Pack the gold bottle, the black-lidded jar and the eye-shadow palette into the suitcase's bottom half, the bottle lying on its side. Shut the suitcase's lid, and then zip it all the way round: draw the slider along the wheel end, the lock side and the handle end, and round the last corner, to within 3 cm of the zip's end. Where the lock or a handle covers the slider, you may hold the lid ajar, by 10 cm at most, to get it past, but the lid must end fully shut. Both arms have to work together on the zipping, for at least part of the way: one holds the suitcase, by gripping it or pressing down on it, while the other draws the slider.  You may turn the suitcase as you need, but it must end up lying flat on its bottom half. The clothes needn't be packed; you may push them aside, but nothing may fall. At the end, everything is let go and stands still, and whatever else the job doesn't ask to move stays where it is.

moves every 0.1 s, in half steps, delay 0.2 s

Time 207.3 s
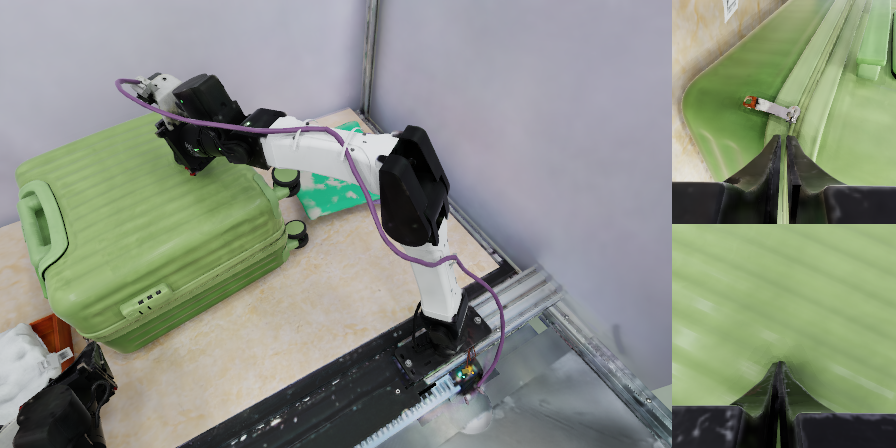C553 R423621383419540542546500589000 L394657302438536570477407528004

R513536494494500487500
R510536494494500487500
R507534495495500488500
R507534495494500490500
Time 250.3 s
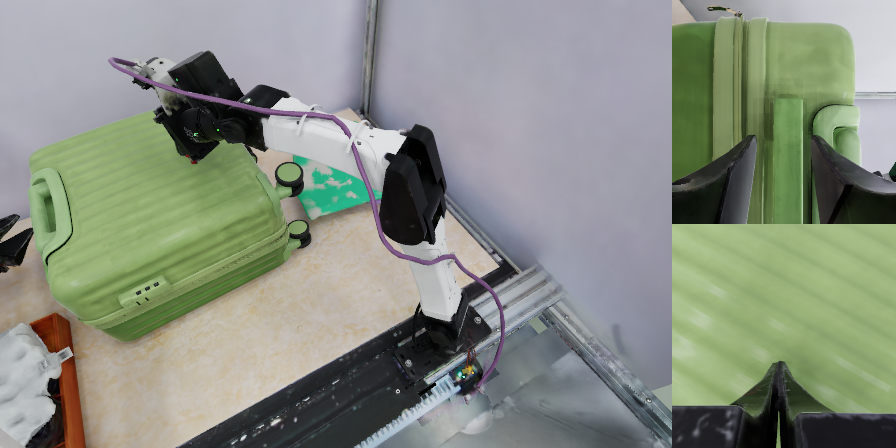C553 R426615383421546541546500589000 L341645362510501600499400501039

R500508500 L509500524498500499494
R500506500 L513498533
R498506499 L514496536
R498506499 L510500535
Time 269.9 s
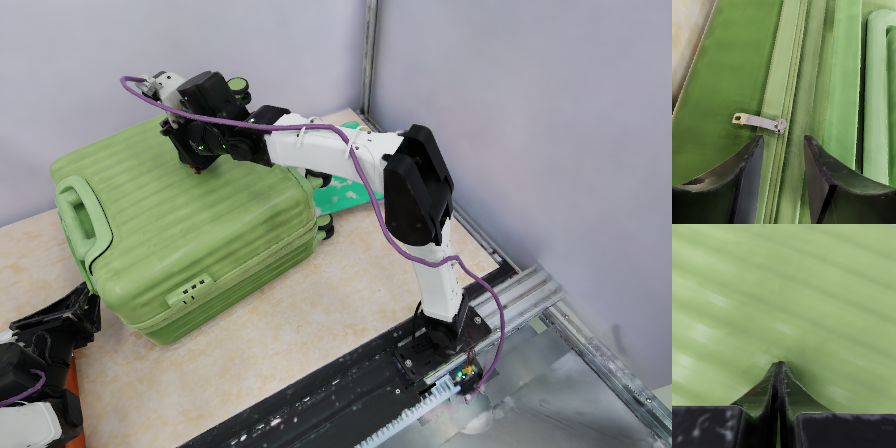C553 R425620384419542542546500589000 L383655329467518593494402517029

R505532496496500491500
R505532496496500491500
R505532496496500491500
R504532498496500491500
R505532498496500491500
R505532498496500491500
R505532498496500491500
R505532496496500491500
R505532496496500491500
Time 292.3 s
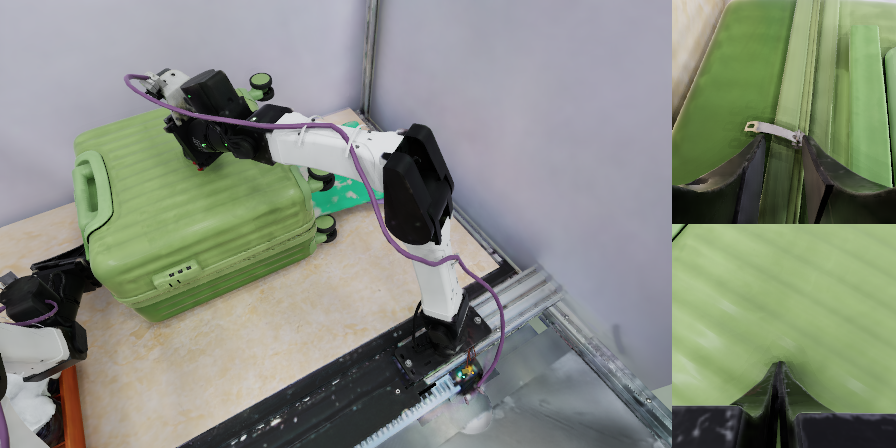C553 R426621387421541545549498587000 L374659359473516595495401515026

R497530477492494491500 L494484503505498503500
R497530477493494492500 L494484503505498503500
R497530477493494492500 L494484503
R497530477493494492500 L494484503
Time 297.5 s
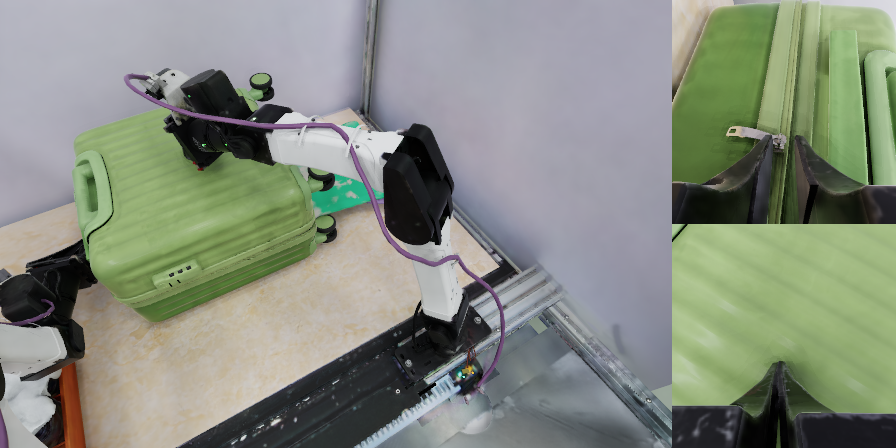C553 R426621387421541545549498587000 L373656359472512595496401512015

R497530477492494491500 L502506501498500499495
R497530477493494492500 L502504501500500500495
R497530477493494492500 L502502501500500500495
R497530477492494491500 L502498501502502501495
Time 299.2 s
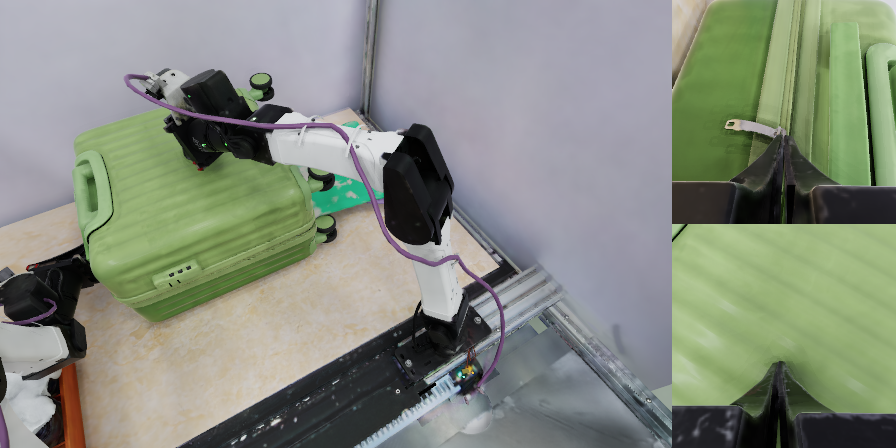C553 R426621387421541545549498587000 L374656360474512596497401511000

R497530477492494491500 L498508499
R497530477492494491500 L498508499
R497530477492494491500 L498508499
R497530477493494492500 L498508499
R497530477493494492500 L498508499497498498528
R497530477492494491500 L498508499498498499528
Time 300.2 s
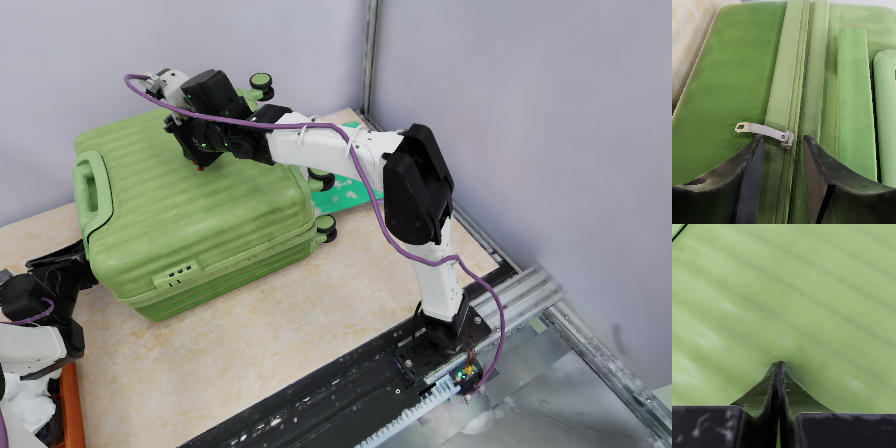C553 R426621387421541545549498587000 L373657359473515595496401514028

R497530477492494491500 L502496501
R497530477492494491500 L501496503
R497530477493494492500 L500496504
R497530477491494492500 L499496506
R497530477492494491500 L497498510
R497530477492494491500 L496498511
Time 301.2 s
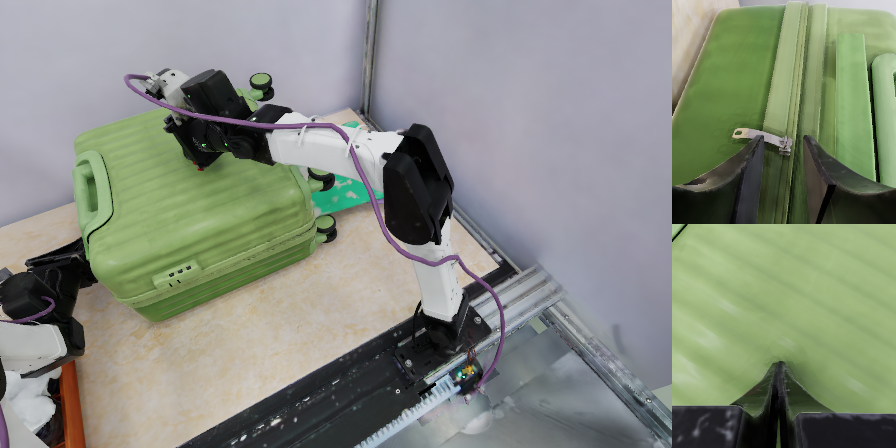C553 R426621387421541545549498587000 L372657360472514595496401513028

R497530477492494491500 L502500505
R497530477492494491500 L502500505
R497530477492494491500 L500500504
R497530477493494492500
R497530477492494493500
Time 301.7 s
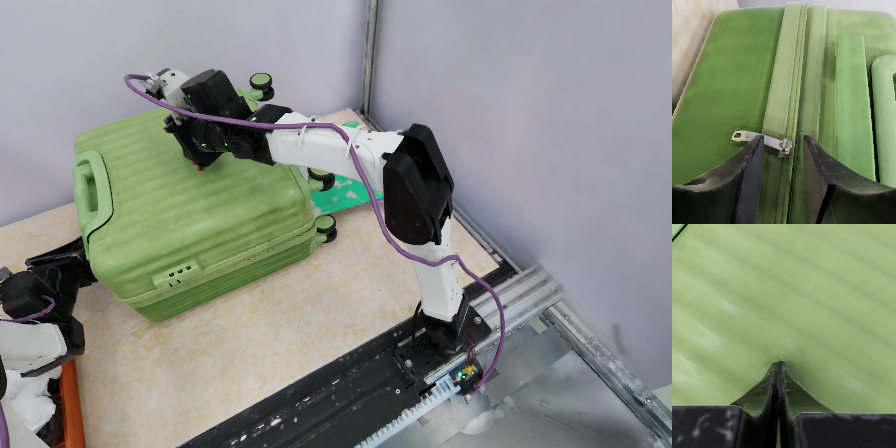C553 R426621387421541545549498587000 L372657361472514595496401513028

R497530477493494492500
R497530477492494491500
R497530477492494491500
R497530477492494491500
R497530477491494492500
R497530477492494493500 L505500503
R497530477492494491500 L510500506
R497530477492494491500 L509502505
R497530477491494492500 L509500505
R497530477492494491500 L510500503
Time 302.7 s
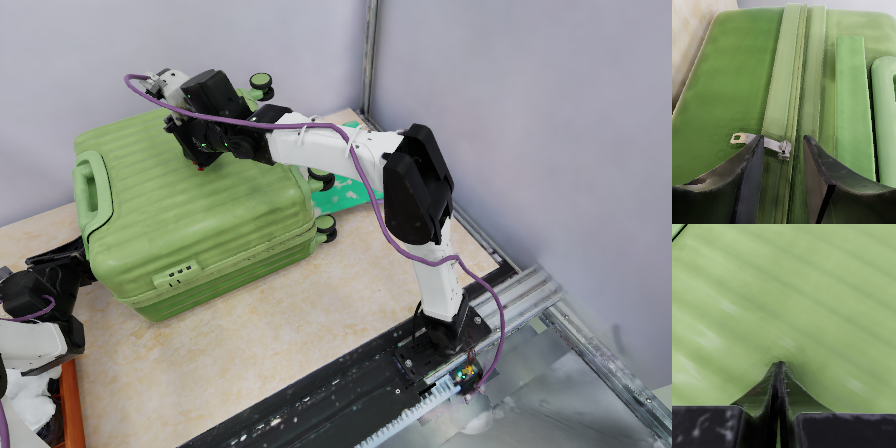C553 R426621387421541545549498587000 L372657361472514595496401513028

R497530477492494491500 L510500503
R497530477492494491500 L510500503
R497530477492494491500 L510500503
R497530477493494492500 L510500503
R497530477493494492500 L510500503
R497530477492494491500 L510500503
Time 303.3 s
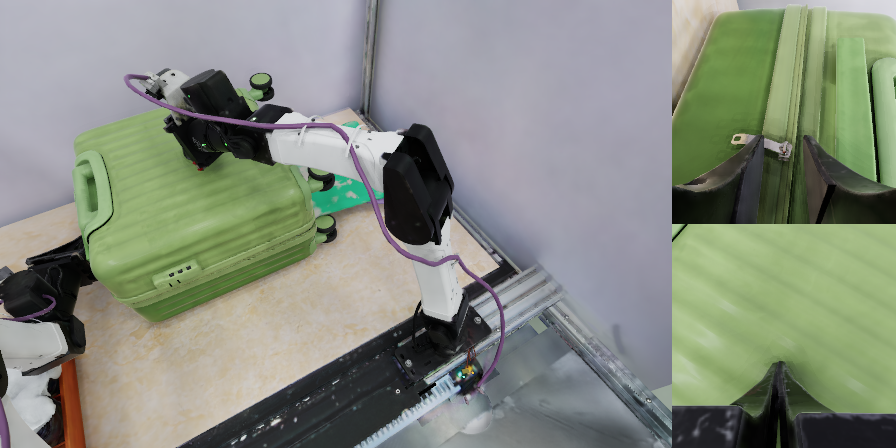C553 R426621387421541545549498587000 L372657361471514595496401513028

R497530477492494491500 L510500503
R497530477493494492500 L510500503
R497530477491494492500 L508500502
R497530477491494492500 L508500502
R497530477492494491500 L505500498
R497530477493494492500 L500500496
R497530477493494492500 L499500490502504501490
R497530477492494491500 L497500485502504501490
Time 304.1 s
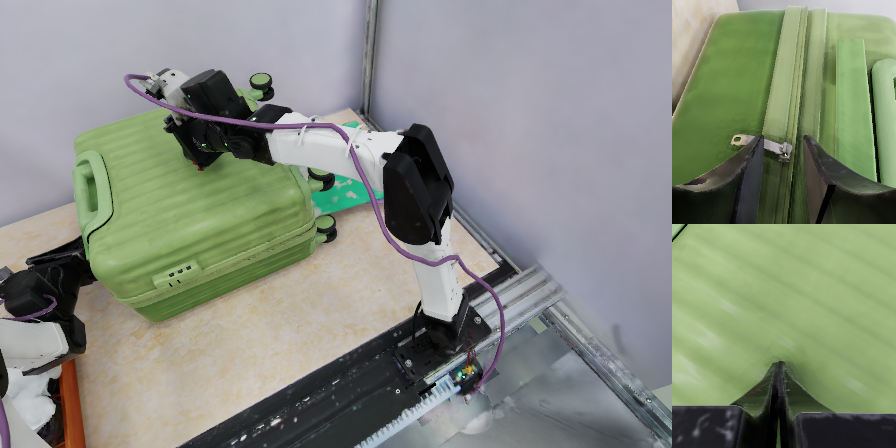C553 R426621387421541545549498587000 L372657361471514595496401513028

R497530477492494491500 L501502478500504500484
R497530477491494492500 L501502473500502500490
R497530477492494493500 L502504471500500500491
R497530477493494492500 L503502470502498501495
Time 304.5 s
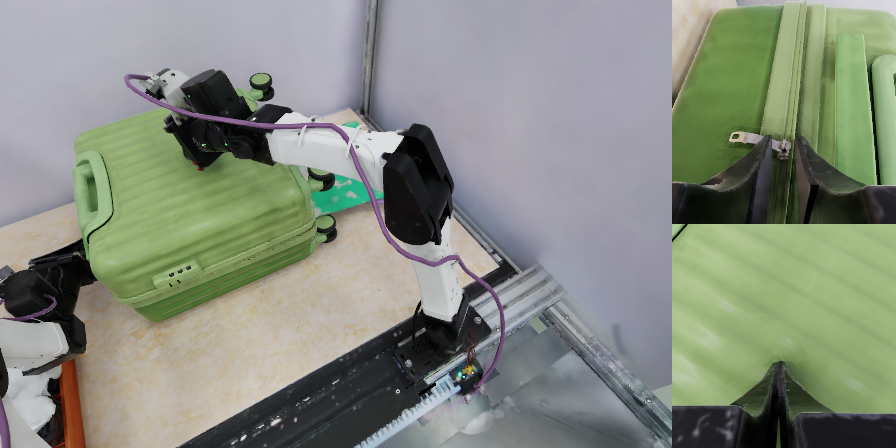C553 R426621387421541545549498587000 L373657361472514595496401513014

R497530477492494491500 L506502473500498500495
R497530477492494491500 L507502479500498500495
R497530477492494491500 L508502482
R497530477493494492500 L511502485
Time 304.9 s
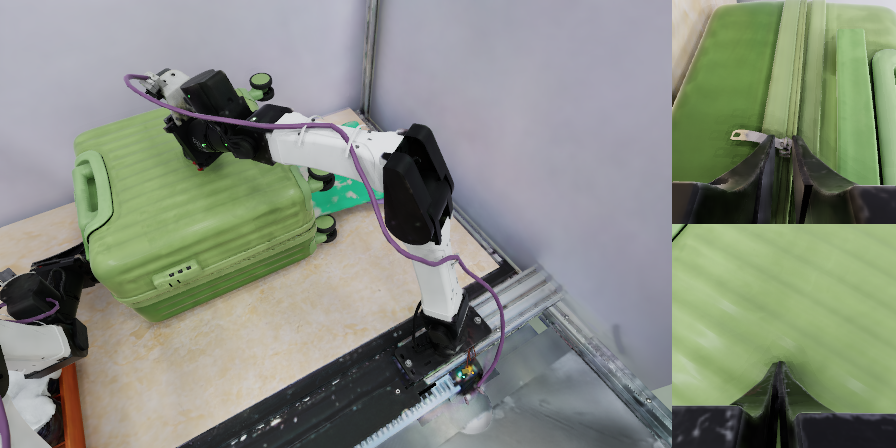C553 R426621387421541545549498587000 L373657360472513595496401512012

R497530477492494493500 L509502484
R497530477492494491500 L509502484
R497530477492494491500 L509502484
R497530477491494492500 L509502484
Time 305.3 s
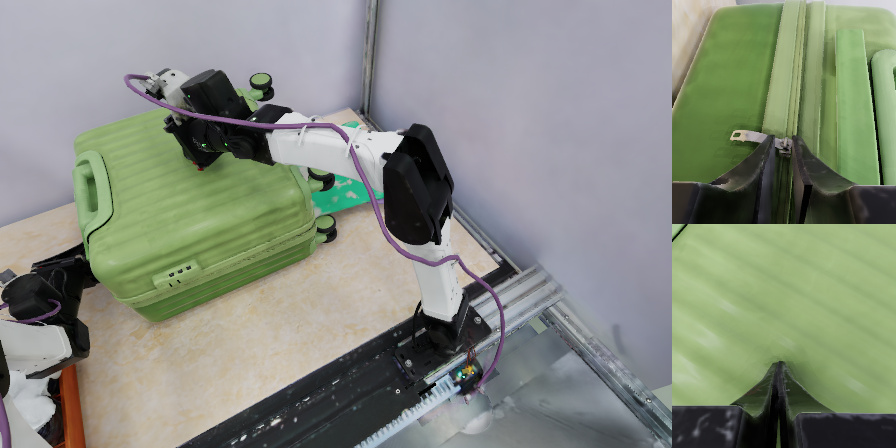C553 R426621387421541545549498587000 L373657360471512595496401512012

R497530477492494491500 L509502484
R497530477492494491500 L509502484
R497530477492494491500 L509502489
R497530477493494492500 L507502492
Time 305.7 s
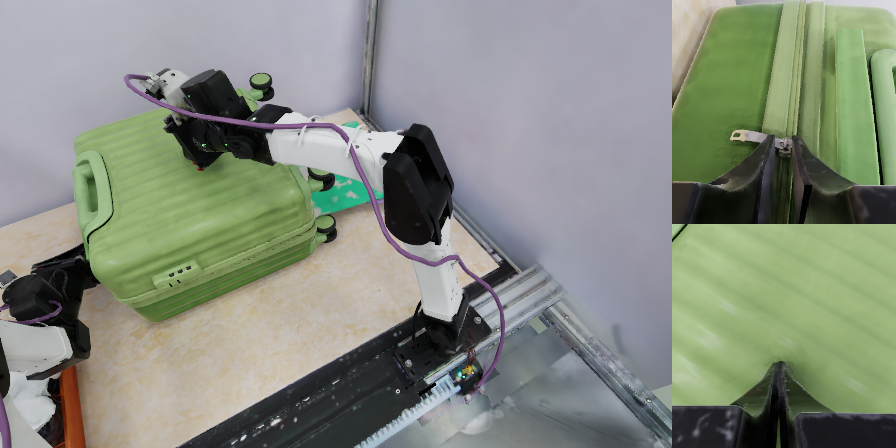C553 R426621387421541545549498587000 L374657360470512595496401511012

R497530477492494493500 L505502496
R497530477492494491500 L504500498
R497530477492494491500
R497530477492494491500
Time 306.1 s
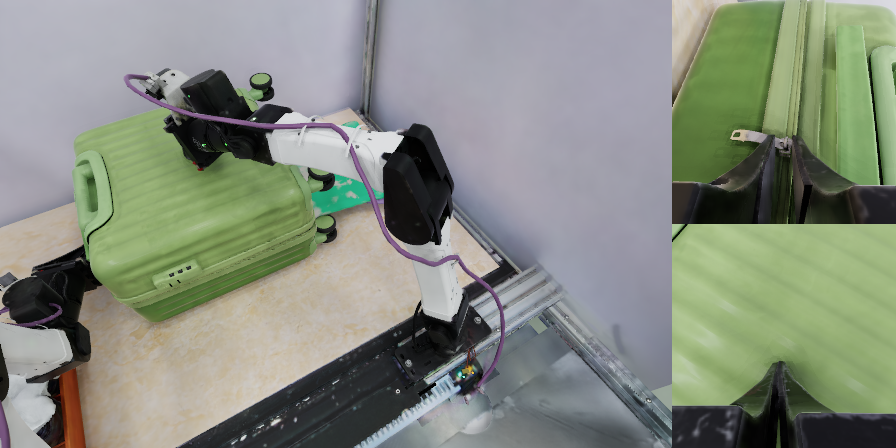C553 R426621387421541545549498587000 L374657359470512595495401512012

R497530477492494493500
R497530477492494491500
R497530477493494492500
R497530477493494492500 L492510502496504500504
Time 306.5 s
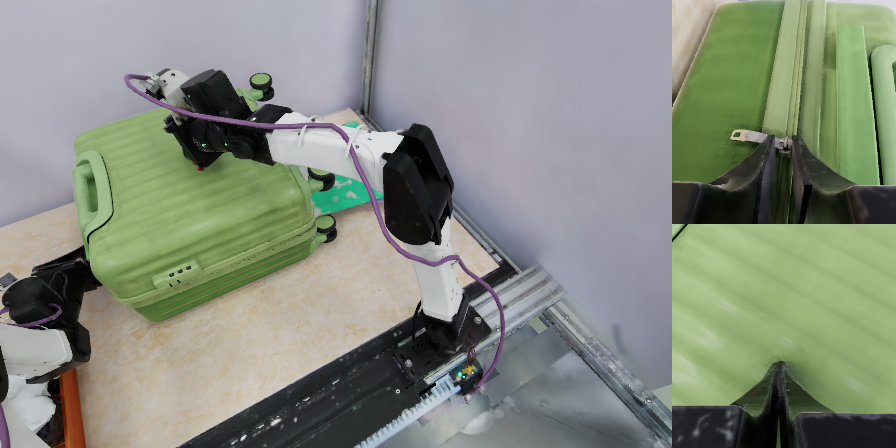C553 R426621387421541545549498587000 L375657359470513595495401512012

R497530477492494493500 L484520505492504498500
R497530477493494492500 L480522511492504498500
R497530477492494493500 L473526519492502498500
R497530477492494491500 L467522530494498499500
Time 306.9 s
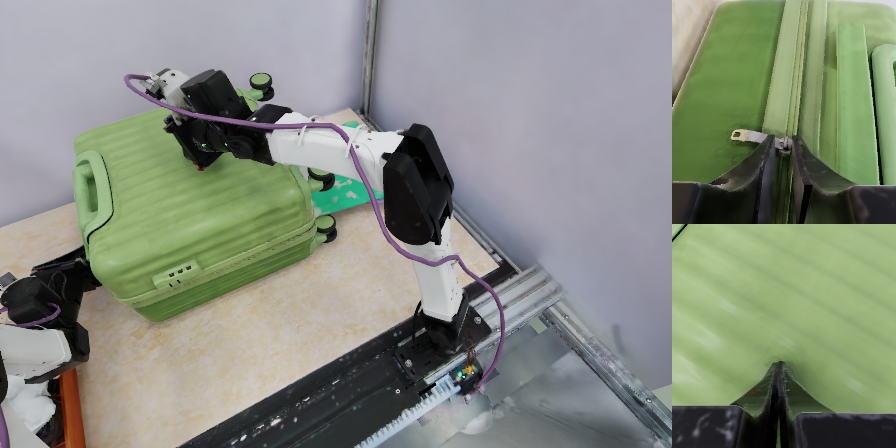C553 R426621387421541545549498587000 L375657359472513595495401512012

R497530477492494491500 L458516541496494500500
R497530477493494492500 L458512545498492499500
R497530477493494492500 L458508545500492500500
R497530477491494492500 L463502541503490499500
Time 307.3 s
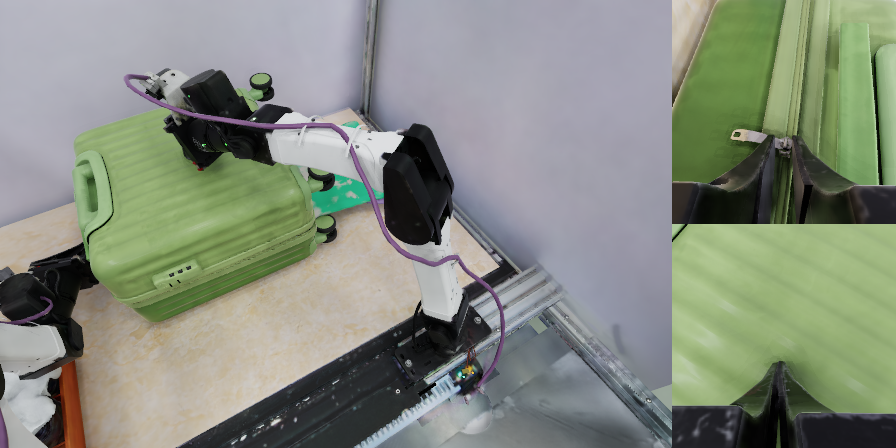C553 R426621387421541545549498587000 L374657360476515596496401514012

R497530477492494491500 L465498538504492500500
R497530477492494493500 L469498531504490500500
R497530477492494493500 L471498527504490500500
R497530477492494491500 L473498524504490500500
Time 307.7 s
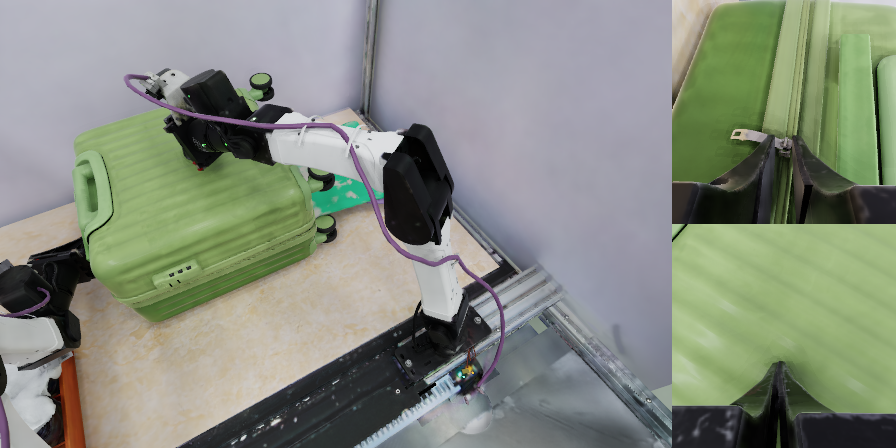C553 R426621387421541545549498587000 L372657363477515596497401515012

R497530477492494491500 L473498524504490500500
R497530477492494493500 L473498524504490500500
R497530477493494492500 L474498522504490500500
R497530477492494491500 L474498522504490500500
R497530477491494492500 L474498522504490500500
R497530477492494493500 L474498522504490500500
R497530477492494493500 L475498520504490500500
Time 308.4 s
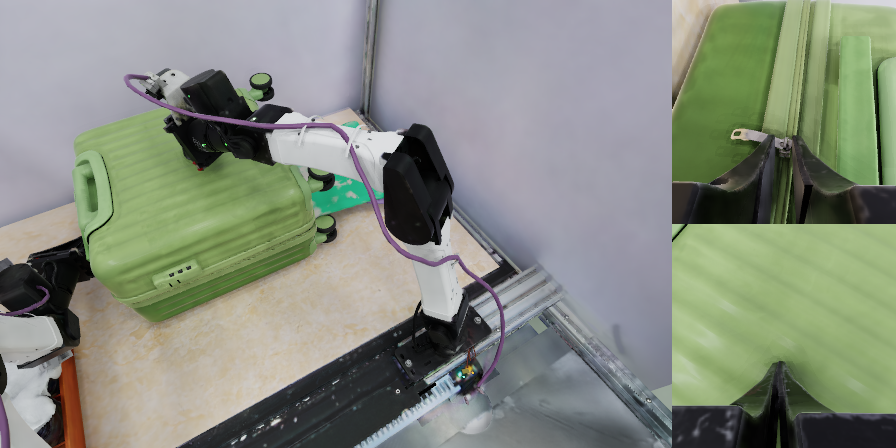C553 R426621387421541545549498587000 L372657364477515596497401515012

R497530477492494491500 L477498517504490500500
R497530477492494491500 L478498515504490500500
R497530477491494492500 L478498515504490500500
R497530477492494493500 L478498515504490500500
R497530477492494493500 L478498515504490500500
R497530477492494491500 L480498511504490500500
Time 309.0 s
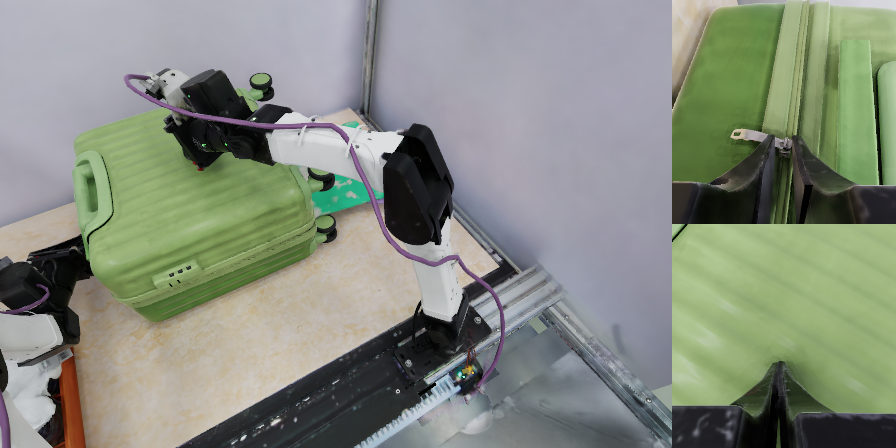C553 R426621387421541545549498587000 L371657365477515596497401515012

R497530477492494491500 L483498506503490499500
R497530477493494492500 L485498503503490499500
R497530477492494491500 L485500503503490499500
R497530477491494492500 L487498502501492498500
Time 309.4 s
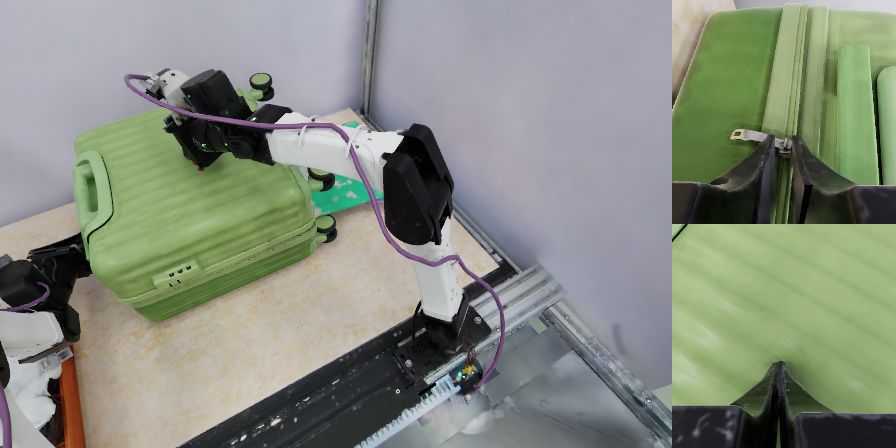C553 R426621387421541545549498587000 L370657366477514596497401514012

R497530477492494493500 L488498500501492498500
R497530477493494492500 L489498499
R497530477492494491500 L489498499
R497530477492494491500 L492500498
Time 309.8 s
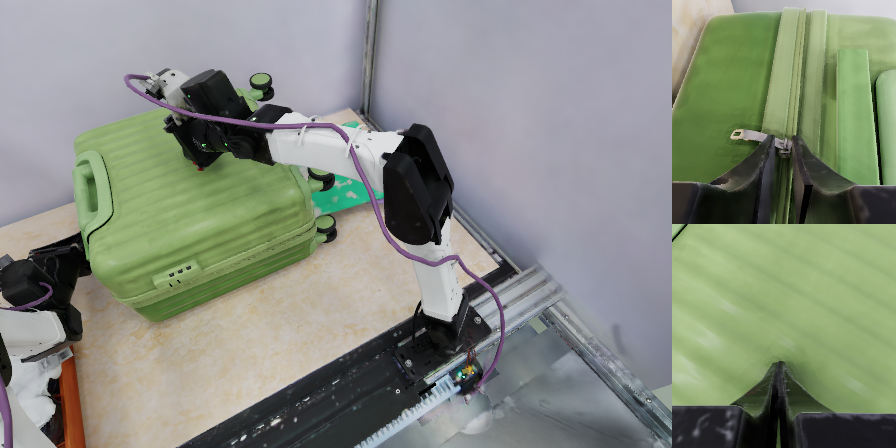C553 R426621387421541545549498587000 L370657367475513596497401513012

R497530477491494492500 L492500498
R497530477493494492500 L492500498
R497530477493494492500 L492500498
R497530477492494491500 L492500498
R497530477492494491500 L492500498
R497530477492494493500 L492500498
R497530477492494493500 L492500498
R497530477493494492500 L492500498
R497530477492494491500 L494500499
R497530477492494491500 L494500499
R497530477493494492500 L494500499
R497530477492494491500 L494500499
R497530477492494493500 L494500499
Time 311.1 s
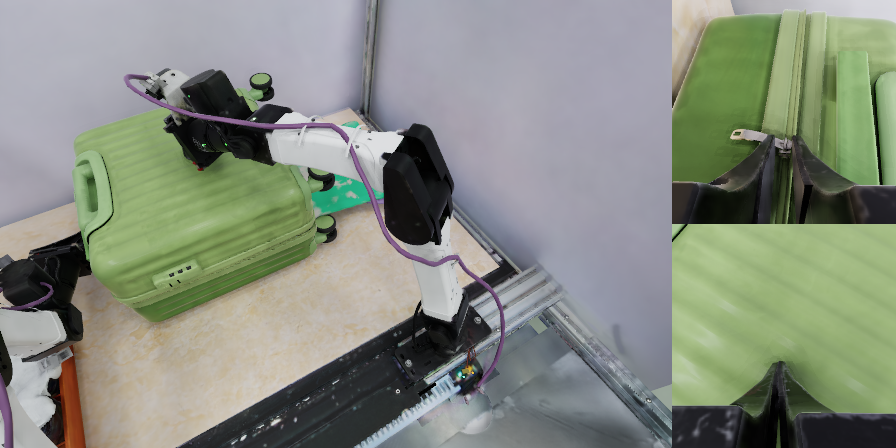C553 R426621387421541545549498587000 L370657367475513596496401513012

R497530477492494491500 L495500497
R497530477492494491500 L497500498
R497530477493494492500
R497530477492494493500 L495510504497500498500
R497530477492494491500 L492522507495500497500
R497530477492494491500 L488526514493502496500
R497530477492494491500 L486532520493502496500
R497530477492494491500 L483536525491502495500
R497530477492494493500 L481542529490504494500
R497530477491494492500 L479544534488504493500
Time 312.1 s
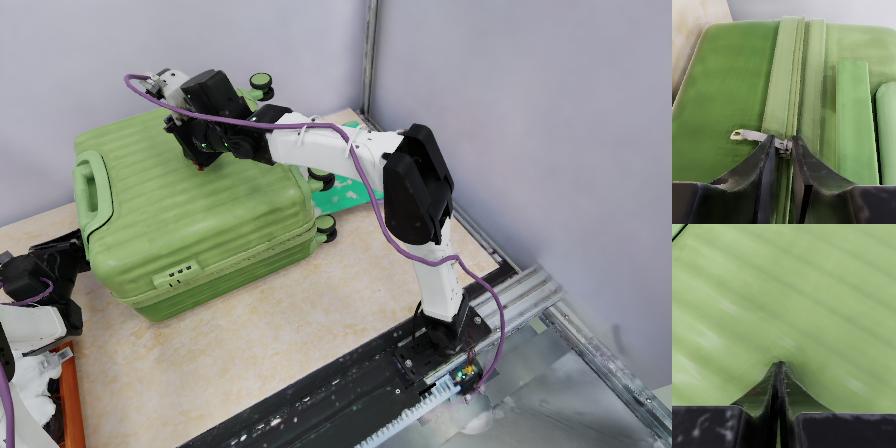C553 R426621387421541545549498587000 L368657370475512596496401512012

R497530477492494491500 L477546537488506493500
R497530477493494492500 L478544538488506493500
R497530477493494492500 L479544537488508493500
R497530477492494491500 L480544535488510493500
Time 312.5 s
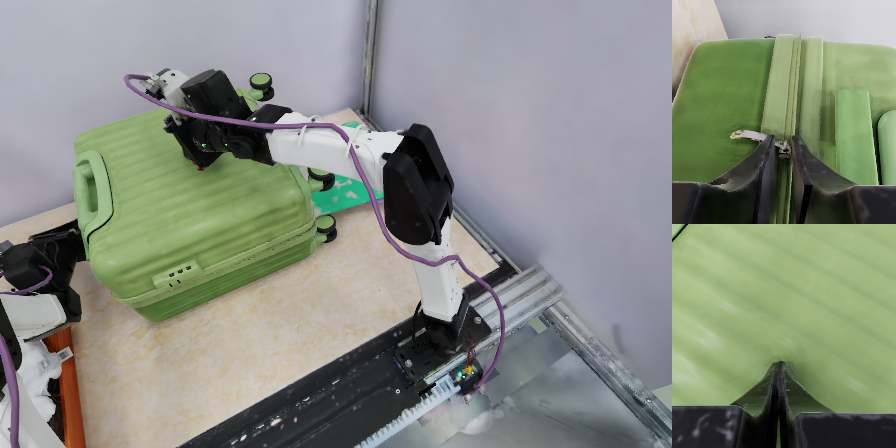C553 R426621387421541545549498587000 L364657377475511596496401510012

R497530477492494491500 L481546533488510493500
R497530477492494491500 L482546531488510493500
R497530477492494493500 L483546530488510493500
R497530477491494492500 L481540529489510496500
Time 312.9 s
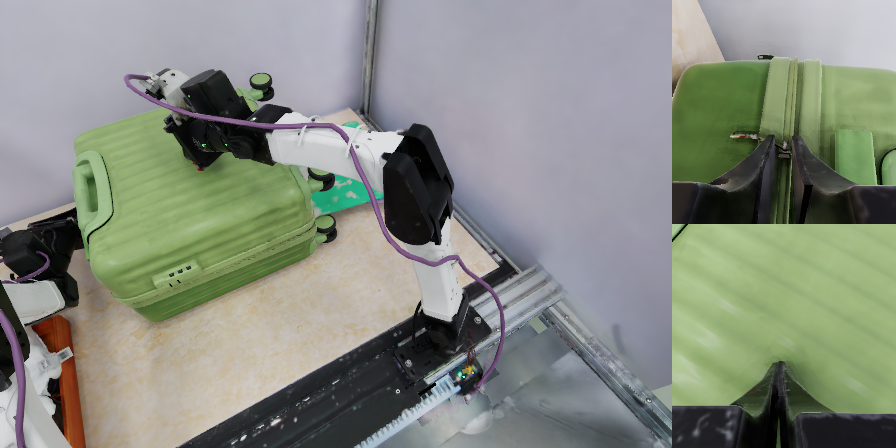C553 R426621387421541545549498587000 L360657384477510597496401509012

R497530477492494491500 L481534529489510496500
R497530477492494491500 L484526523490510497500
R497530477493494492500 L486520520494510499500
R497530477493494492500 L490508513497510501500
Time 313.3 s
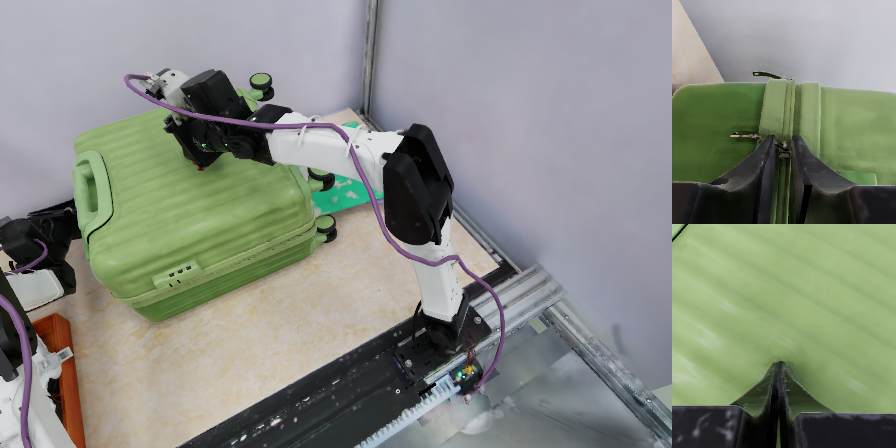C553 R426621387421541545549498587000 L357657391479510597497400509012

R497530477492494493500 L492496509501510503500
R497530477492494491500 L497498501499508502500
R497530477492494491500 L498498496499508502500
R497530477492494491500 L499498493501508503500
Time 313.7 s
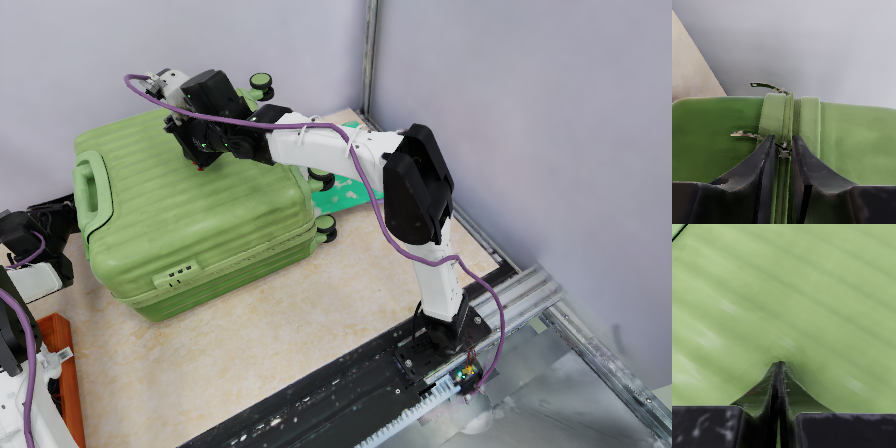C553 R426621387421541545549498587000 L355657394480510598496401510012

R497530477492494493500 L499498493501508503500
R497530477492494493500 L499498493501508503500
R497530477492494491500 L499498493501508503500
R497530477492494491500 L499498493501506503500
R497530477493494492500 L499498493501506503500
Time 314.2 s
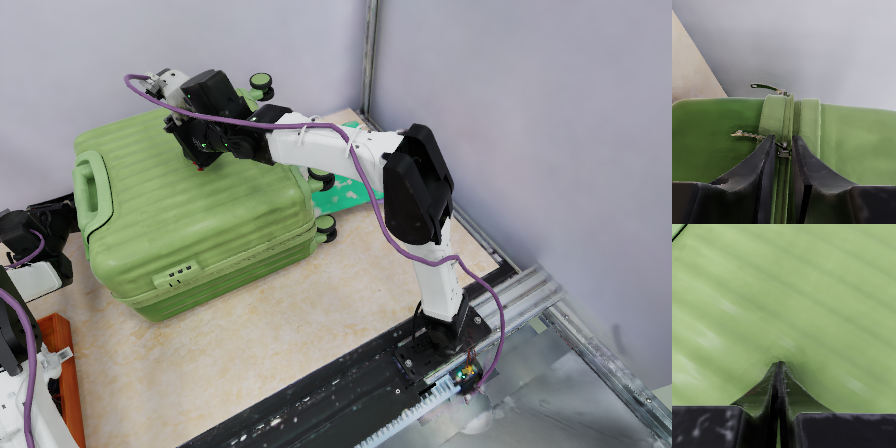C553 R426621387421541545549498587000 L355657395481510598496401510012

R497530477492494491500 L499498493
R497530477492494491500 L498498495
R497530477493494492500 L498498495
R497530477492494493500
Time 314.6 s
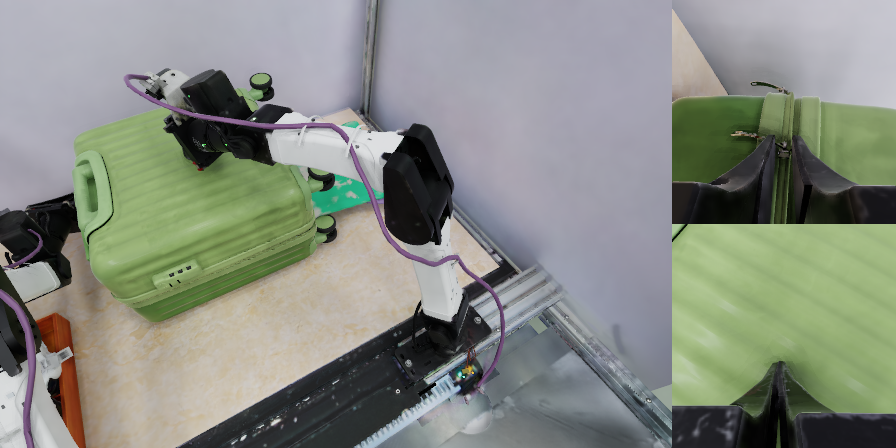C553 R426621387421541545549498587000 L355657394483510598496401510012

R497530477491494492500
R497530477492494491500
R497530477493494492500
R497530477492494491500
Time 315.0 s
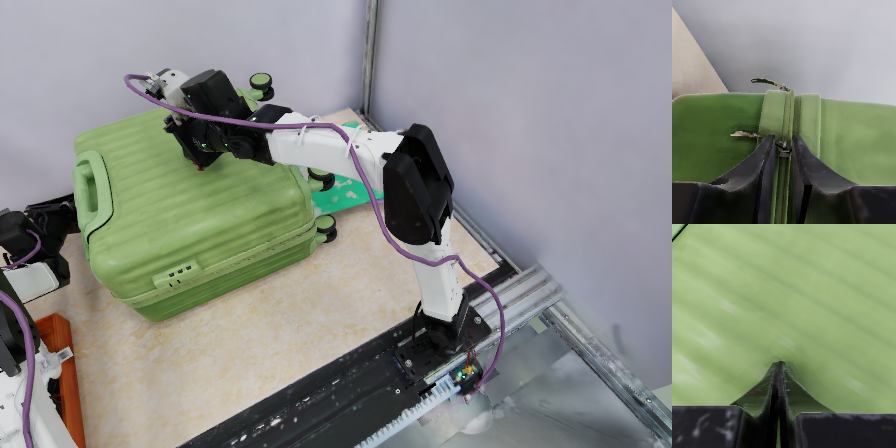C553 R426621387421541545549498587000 L355657394484510598497401510012

R497530477491494492500
R497530477492494491500
R497530477492494491500
R497530477493494492500
R497512480492494493500
R499496486493494492500
R500480488492494491500 L489498496502494501500
R500464491492494493500 L478498494501492503500
R500466491495494497500 L461500487499486502500
R500466491497494501500 L446500481499482502500
